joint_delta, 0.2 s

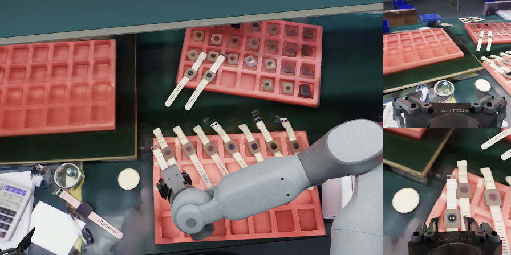R joints -148 -72 98 117 137 2 67, 407 76 60, 48 18 -86, 35 -94 0, 46. L joints 136 -49 -111 -122 -58 31 46, 301 442 228, 75 -32 -58, -38 -92 2, 101. Camera 185 32 1042, 35 -4 -93, -11 -99 0

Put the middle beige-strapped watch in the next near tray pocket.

R532526534488548477509507
